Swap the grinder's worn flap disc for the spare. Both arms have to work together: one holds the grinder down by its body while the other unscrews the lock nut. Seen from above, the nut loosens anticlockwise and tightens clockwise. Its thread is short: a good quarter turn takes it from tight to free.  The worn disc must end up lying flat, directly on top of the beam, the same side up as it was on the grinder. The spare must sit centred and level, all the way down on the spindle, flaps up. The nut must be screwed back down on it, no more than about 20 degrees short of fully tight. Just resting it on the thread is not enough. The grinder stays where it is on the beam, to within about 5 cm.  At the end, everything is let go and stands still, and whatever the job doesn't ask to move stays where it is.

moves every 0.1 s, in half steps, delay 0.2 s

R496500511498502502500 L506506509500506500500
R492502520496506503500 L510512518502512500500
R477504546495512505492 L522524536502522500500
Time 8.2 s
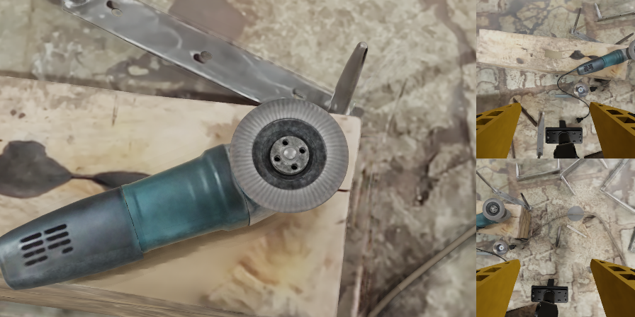C573 R574668278495588548600503506093 L422675277494589545600506501093

R465498567494518509492 L533532552504532499500
R473490557497518507495 L533524548505530497500
R471494555497522507491 L537522550507532496500
R464498552497524507491 L539520551509536496500
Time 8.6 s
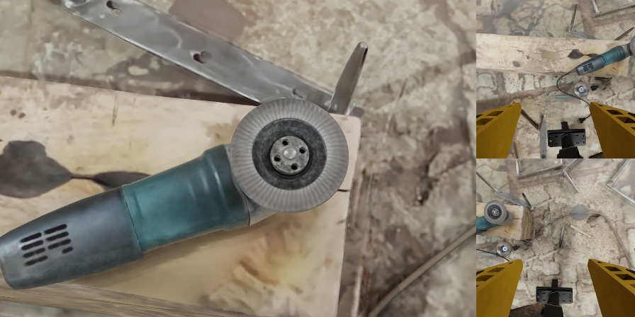C573 R570671286493590544600506504086 L423680280497590544600507493093

R452500563497526507500 L548528555509540496500
R448510566495528507492 L550534555509542496500
R448514562495530507492 L552534554511542496500
R445514560495530505500 L554530552513542495500
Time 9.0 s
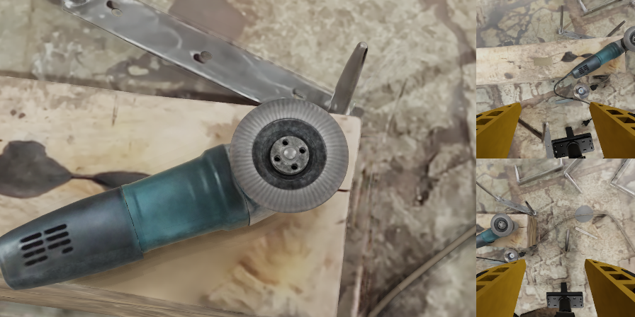C573 R563672295493591541600509496076 L428684287504589545597506478093

R442514557499528504493 L556530552513544495500
R439516551499528504493 L557532549513544493500
R438522546496528503500 L559534547513544493500
R436520546498528502493 L560534541513542493500
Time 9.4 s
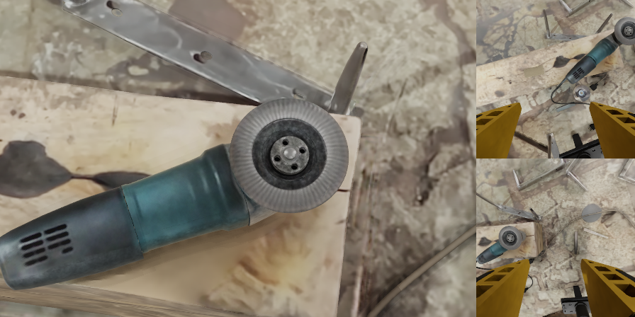C573 R553677306495592539598511486065 L434690294513588546592506461093

R435526542498528502493 L563534538513544493500
R436530534498528500500 L563532536515544493500
R435530530498528500493 L564534534515542493500
R432530526500526500493 L563536530515542493500
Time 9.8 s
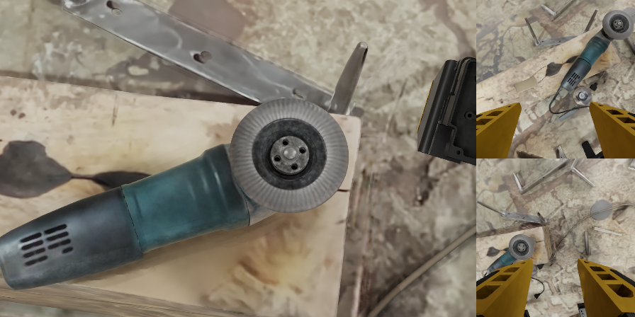C573 R541682313497593538596513476057 L441697299523586545583507445093

R432534524500526500500 L565534529515542493500
R432536518500526498493 L565534525514544491500
R430538519502526498493 L566536523516544490500
R433540514500524498500 L567536519514542491500
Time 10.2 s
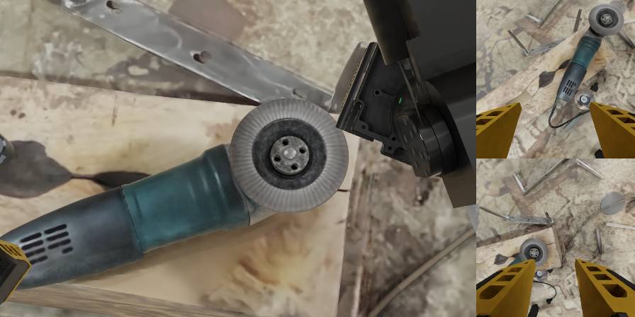C573 R527688318500593538593514467047 L450704303533583544571509430093

R444544508497522496500 L568536514516542490500
R458544505497520495500 L566532513516540490500
R471542500494518493500 L559530508514538491500
R479536498496514493500 L551522508512532491500
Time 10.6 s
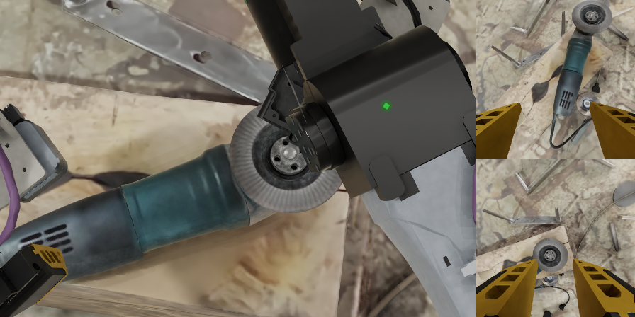C573 R517694320501592538591515461044 L457710305541581542559512420093

R489532496496512493500 L546518505510528490500
R497528495494508491500 L541516502508526490500
R503532493492508489500 L536514499506522491500
R503536493492506489500 L534514497506520491500
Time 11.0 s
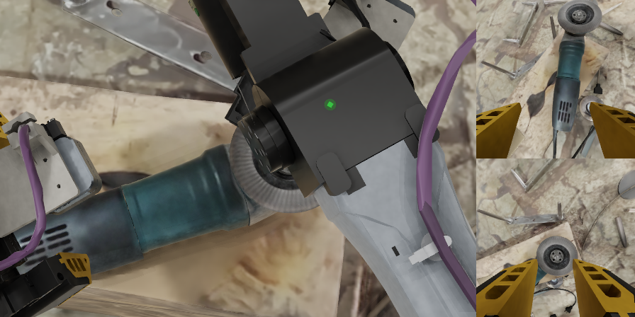C573 R512699321504593537589514456044 L463715307548578540547516413093

R501532494492504489500 L534514495504518491500
R500526492494504491500 L534514495504518491500
R500530492492504489500 L534514495504518491500
R502526491494504491500 L528512496502516491500
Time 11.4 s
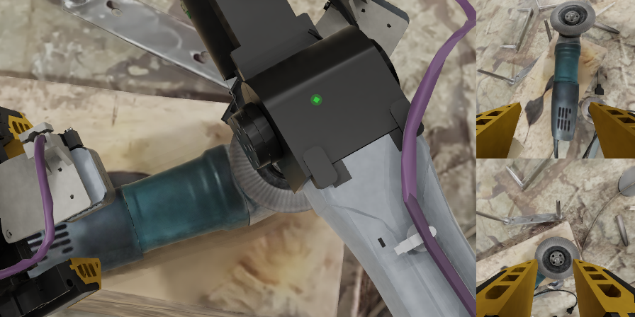C573 R512702321505593535588512454044 L465716307550577540543518412093

R503522493494502491500 L523508495501512494500
R504516491494502491500 L520504496501510494500
R504514491494502491500 L519502494499510494500
R505514493496502491500 L517502494498508492500
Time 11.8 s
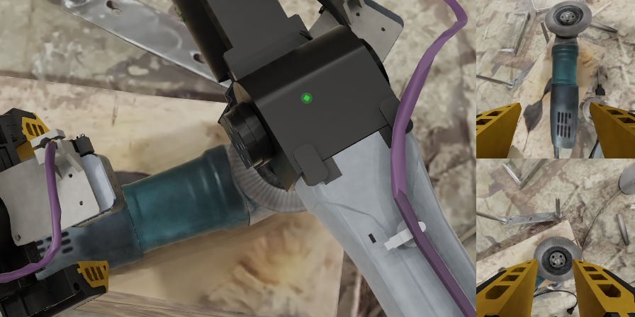C573 R511704321506594534588511454044 L467717307552576539540519410093

R505512493496502493500 L517502494498508492500
R504508491496502493500 L515502495499506494500
R506506491497502495500 L511502496499504496500
R505504493 L506502499
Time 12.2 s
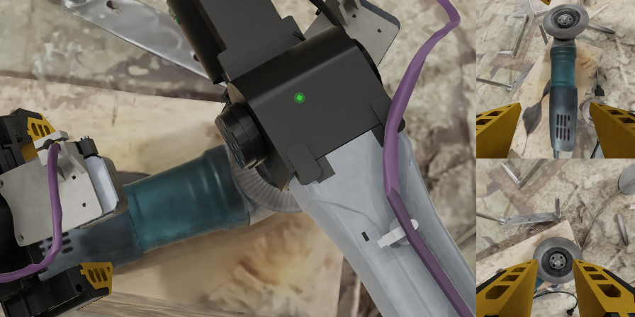C573 R511705321508594534588509453044 L468718307554575538538518409093

R504502497
hold
hold
hold
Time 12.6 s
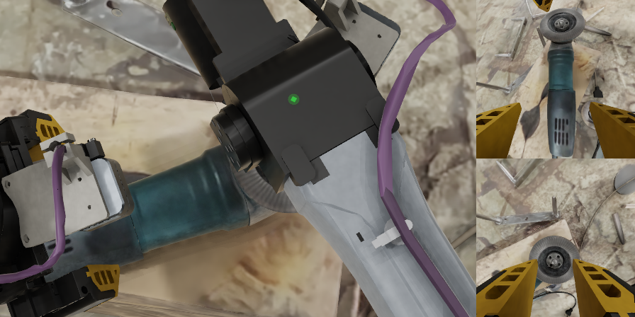C573 R512706320510594532588507452044 L469718307556574537537518409093

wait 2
R491506496498496500494 L502520498494502501500
R483512489496494499494 L505542495486504503500
R483520489493494497500 L505558495482504504500
R488526490493496497500 L505558495482504504500
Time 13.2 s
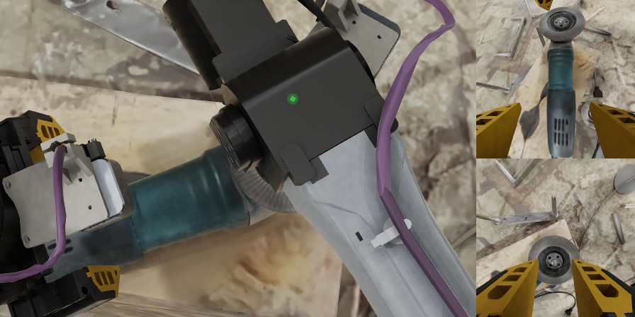C573 R511706320510594532588506453039 L469720306556575535536516408093

R495524495493498497500 L505538495488502502500
R499518496 L505526495490502502500
R502516498 L504522497492502502500
R501516496496498499500 L504522497492502502500
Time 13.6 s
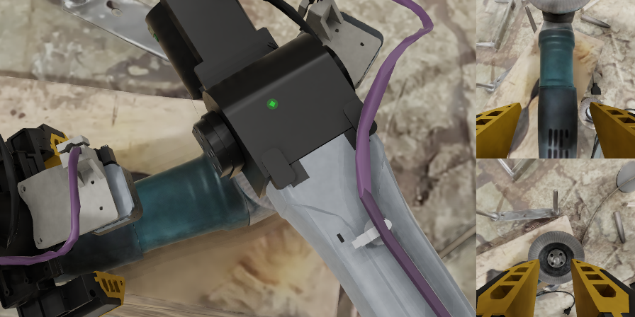C573 R509709319511595530589504454039 L470729306555578528535509407093

R501518496 L502520498492502502500
R502520498493498497500 L502514500494500501500
R500520498 L502506500
R500518498
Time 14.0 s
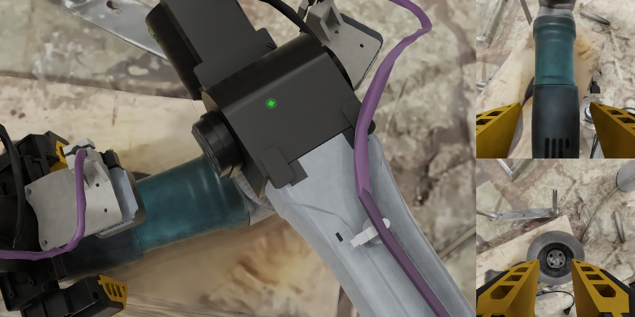C573 R510709319512595530589504454039 L470733305555580525535505406093

R500512498
R502508498
R502510498
R502512498
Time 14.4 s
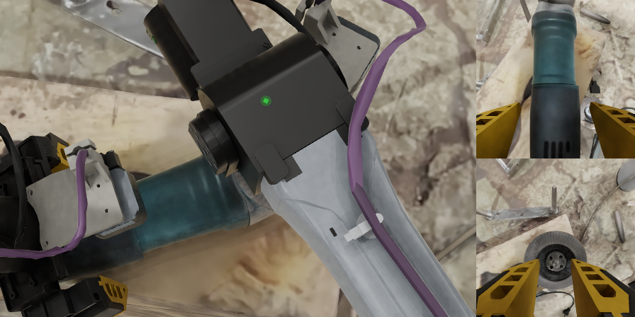C573 R510711319512595529589502454039 L470733305555580524535504406093

R500512498496498499500
R500510498
R500510500 L500498502500500500460
R500508498 L500498502500500500460
R500508498 L500496502500500500460
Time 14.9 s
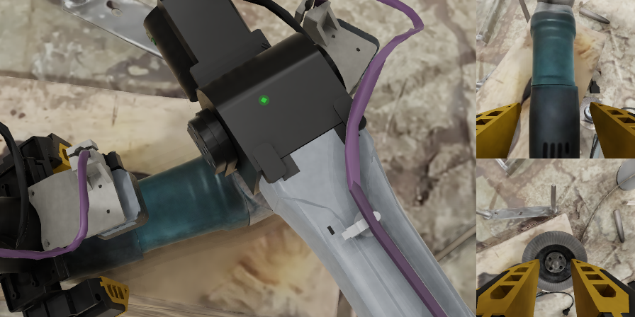C573 R510712319513595528589502454039 L470734305555580524535504406074

R500510498 L500496500498500500460
R500510498 L500496500500500500460
R500510498 L500496502500500500460
R500508500
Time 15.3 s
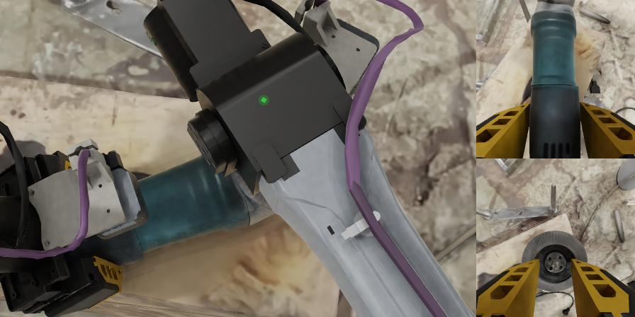C573 R510712319513595528589501454039 L470734305555580524535504406061

R498504500
R496502503
R496502503
hold
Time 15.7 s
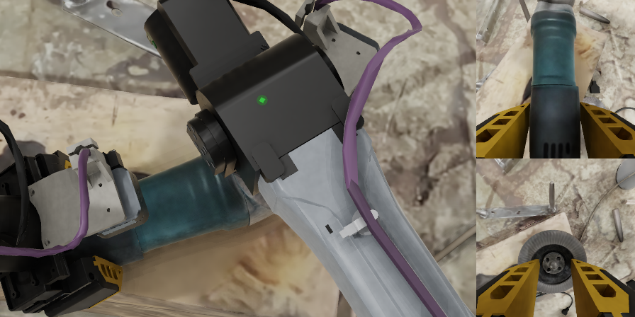C573 R510713319514595527589500454039 L470734305555580524535504406061

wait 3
R498500502 L500500500
R499500504 L500504500
R499500504500500502488 L500504500
R497500505500500502488 L500504500
R497500505500500502494 L500504500
R501500504 L500504500
R499500504 L500504500
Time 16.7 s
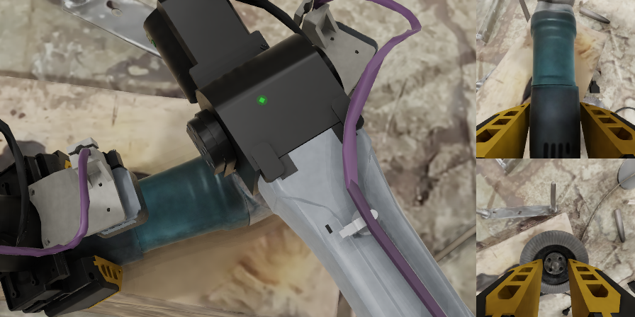C573 R510713319513595527589501454030 L470734305555580524535504406061

R499500504
R499500504500500500514
R499500504500500500505
hold
hold
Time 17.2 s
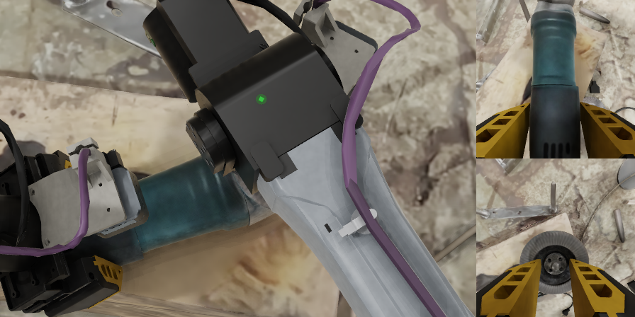C573 R510713319514595526589500454039 L470734305555580524535504406061

hold
hold
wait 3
R498500500500500502466
R500500498500500500466
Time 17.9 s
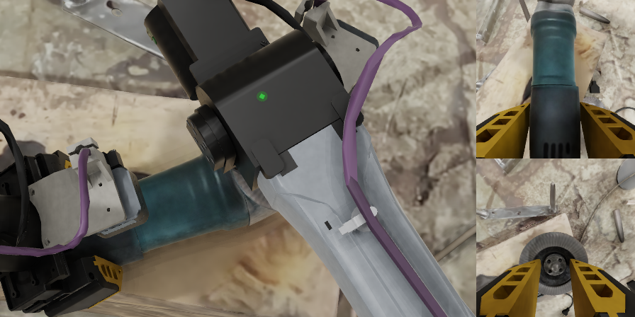C573 R510713319513595527589500454035 L470734305555580524535504406061

R500498498500500500472
R500500498500500500472
R500500498500500500472
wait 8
R500500500500490500490
R500500500500480500490
R500500500500464500490
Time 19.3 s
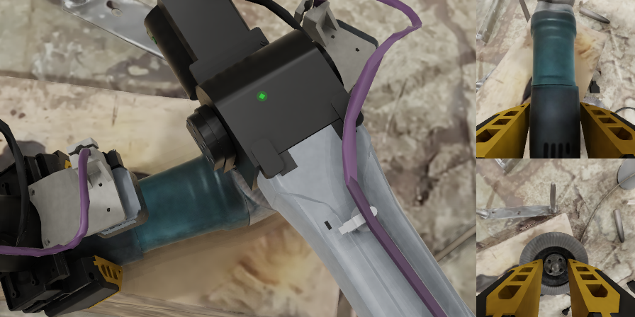C573 R510713319513595527589501454030 L470734305555580524535504406061

R498500500498452500490
R498500502498444500490
R495500503498440500490
R496500501498438500490
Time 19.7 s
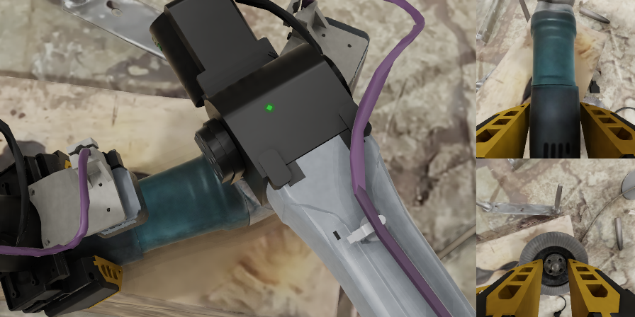C573 R509713319509595530595500470030 L470734305555580524535504406061

R496500499498438500490
R496500499496438501490
R496500499496438501490
R498500498496438501490
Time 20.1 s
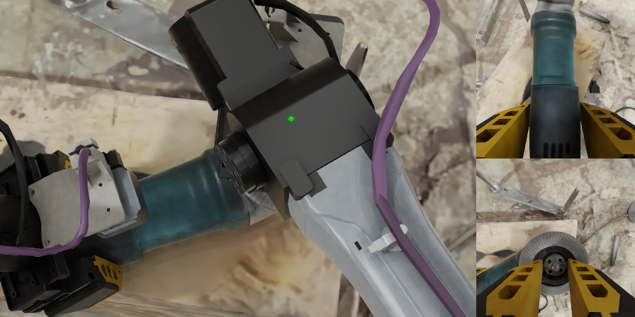C573 R508713320501595531600500498030 L470734305555580524535504406061

R495500497496438503490
R495500497496438503490
R495500497496438503490
R497500496496436503490
